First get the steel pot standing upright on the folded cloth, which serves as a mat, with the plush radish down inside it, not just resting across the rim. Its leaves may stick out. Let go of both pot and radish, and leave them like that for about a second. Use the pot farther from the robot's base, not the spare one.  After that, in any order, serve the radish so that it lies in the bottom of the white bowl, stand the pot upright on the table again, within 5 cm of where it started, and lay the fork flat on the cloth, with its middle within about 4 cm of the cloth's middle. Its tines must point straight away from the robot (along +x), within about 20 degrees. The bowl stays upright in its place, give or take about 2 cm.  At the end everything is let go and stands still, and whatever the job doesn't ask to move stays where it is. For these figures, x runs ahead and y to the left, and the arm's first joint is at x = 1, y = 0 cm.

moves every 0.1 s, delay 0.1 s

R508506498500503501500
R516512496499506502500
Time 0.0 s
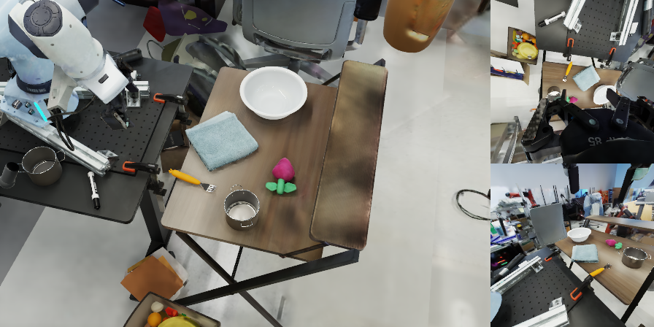C555 R439722439524594522502476597086e333622492

R528520494499511504492
R537527493499513505492
R541529493499514506494
R544530490499515506495
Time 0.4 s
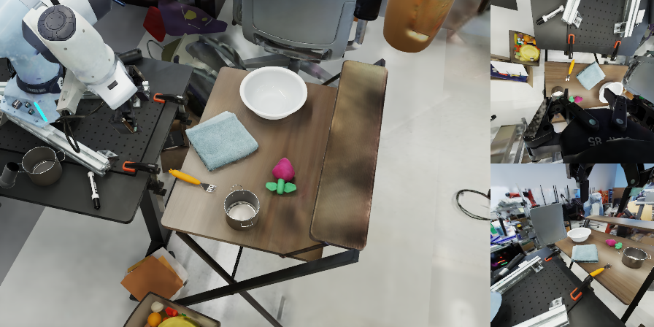C555 R446729437523595519513478597078e341620490

R545530488499516507495
R546530486499516507495
R538523488499513505500
R539524488499513505494
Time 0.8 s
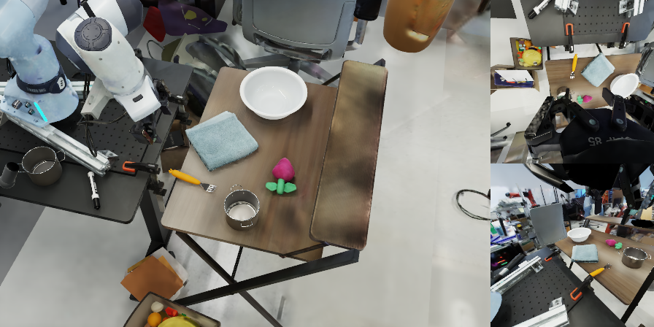C555 R457737435520597515529480594073e358618486

R540524488499514505494
R543526488499515505494
R537522490499512505500
R539524489498513505495
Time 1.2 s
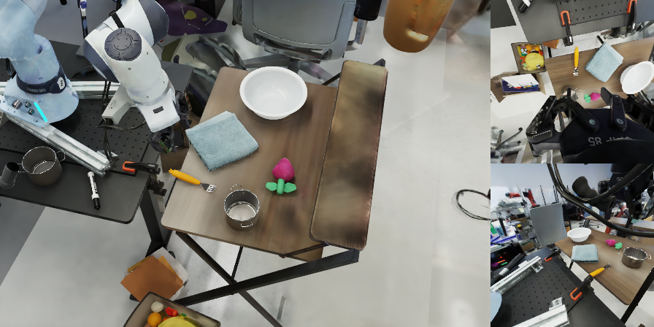C555 R466744432517598511541482589067e373618484

R541525489498514505495
R544528488498515505500
R538524490499512504500
R539525490499513504494
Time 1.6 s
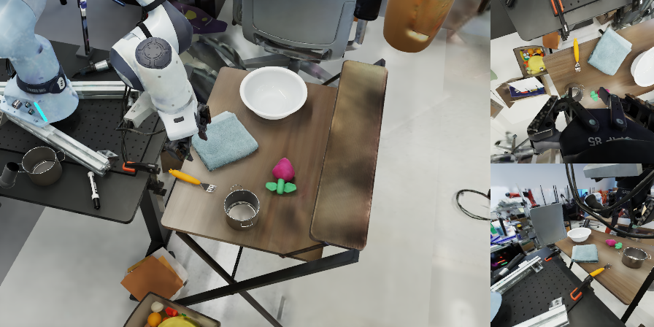C555 R476751430513599508553486584062e387622483

R541526489499514504494
R544528488498516504495
R538524490498513504500
R539526490498513504494
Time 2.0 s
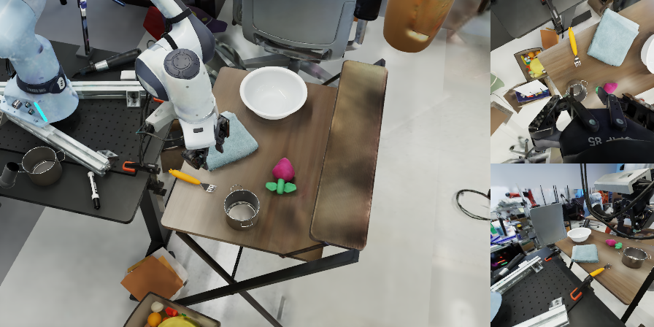C555 R485758427510599505564490576056e400627482

R541527490499514504494
R544529490499515504495
R537524492500512504500
R537527493500512505496
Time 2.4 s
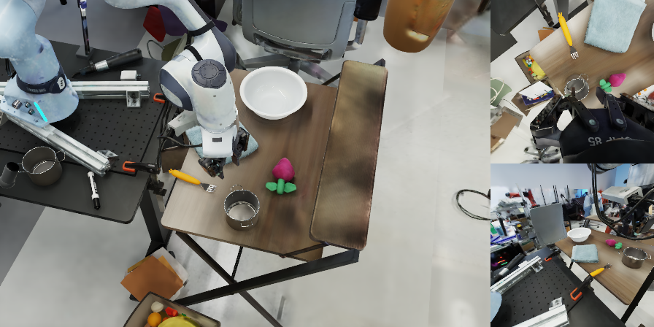C555 R495766424507600501573494568050e411634482

R536527494500513505500
R535526494501513505500
R529522496501510504500
R524521497501508504500
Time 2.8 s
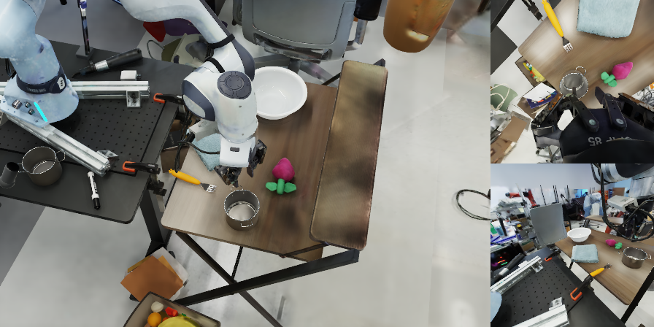C555 R504773422504600500581497559046e420643481

R520518498501507503500
R517515499501506503500
R515513500502506502500
R512511501502505502500
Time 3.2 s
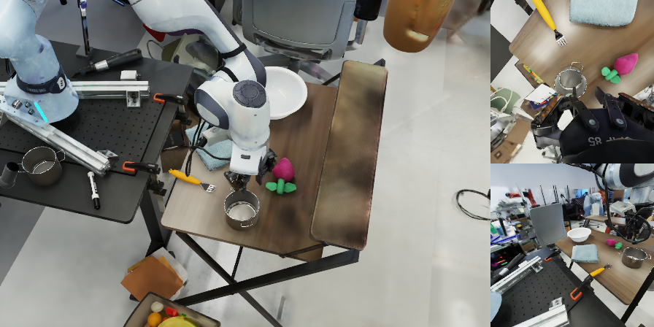C555 R508778421502600498584500555046e426649481

R510508501502504502500
R507507501502503502500
R506507502502503502500
R504508502502502501500
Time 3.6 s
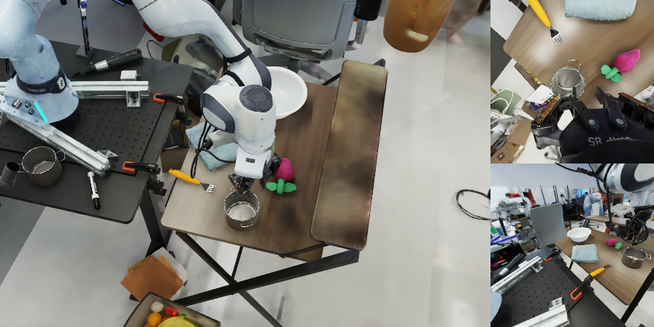C555 R510781421501600498585500553046e428652481

R504508502502502501500
R503506502502502501500
R503503502502502501500
R503501502
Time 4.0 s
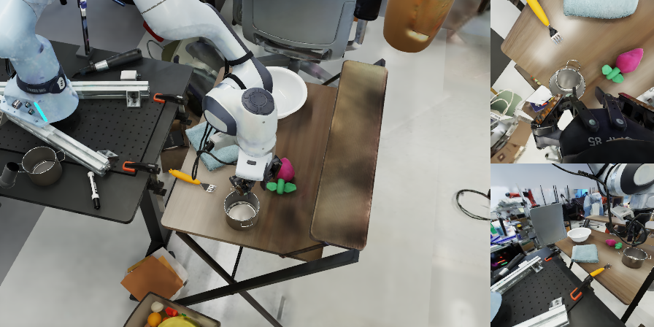C555 R510783421500600498585501553046e429653481

R503500502
R503499502
R502500502
R501500502
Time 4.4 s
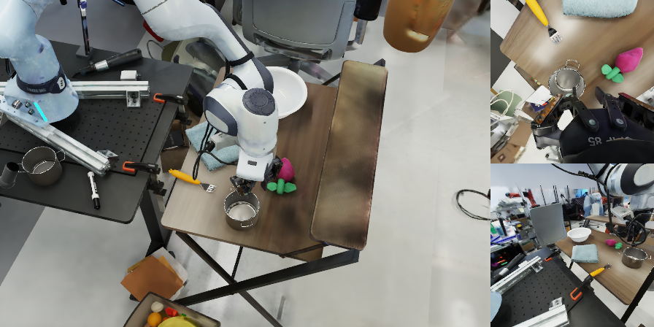C555 R511783421500600499585501552046e429654480

hold
hold
hold
hold
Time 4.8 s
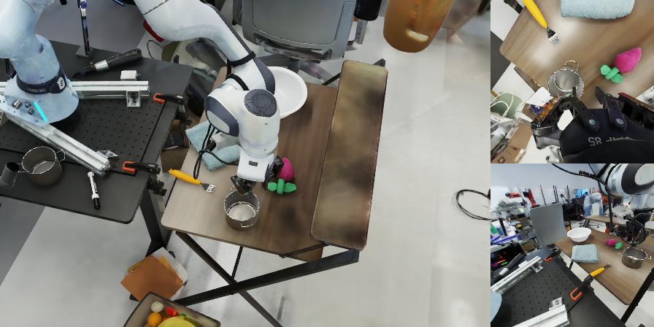C555 R511783421499600500586501551046e430654480

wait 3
R501507500
R501515500
R502522499
R503527498
R504527497
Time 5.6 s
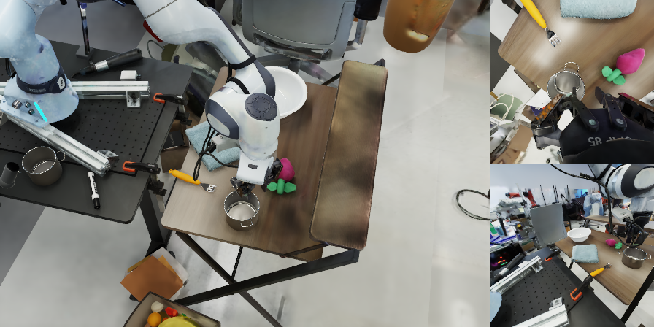C555 R510787422498600501586501551046e431657480

R505524495
R506519495499499498500
R506514495499499497500
R506510495498498497500
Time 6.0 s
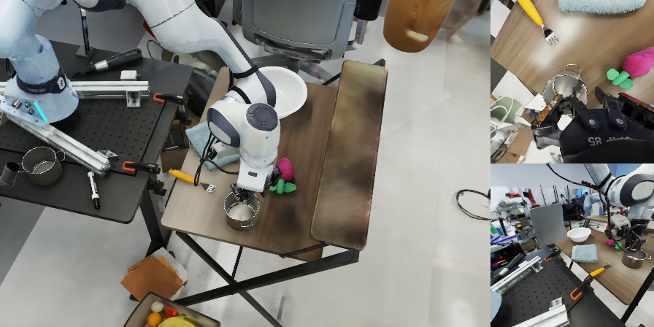C555 R510794422497600502587502550046e433661479

R506507496498498497500
R505505497498498497500
R505503497499498497500
R504502497499498498500
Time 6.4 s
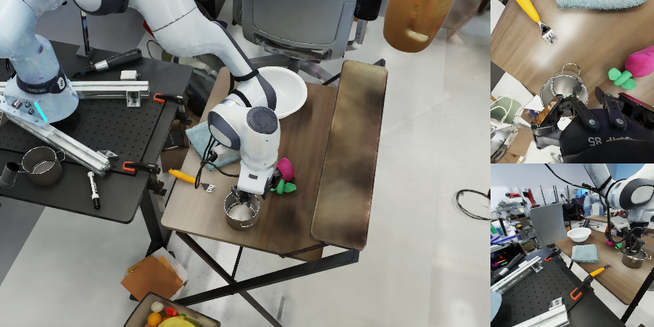C555 R510796421498600501587501550046e434662478

R504501496499498498500
R504501497499498498500
R503501497499498498500
R503501498499498498460
